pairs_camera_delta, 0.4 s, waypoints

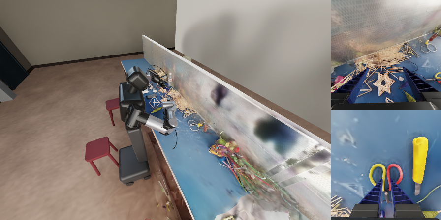R 32 143 1281, 0 74 68, -100 1 0, 23. L 37 -286 1413, 82 40 41, 4 68 -74, 103. Camera 993, 0 -73 -68

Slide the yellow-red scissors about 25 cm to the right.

R: position x=+2 y=-23 z=-17 rotation rx=+0.5 ry=+0.1 rz=-0.3 grip=-23
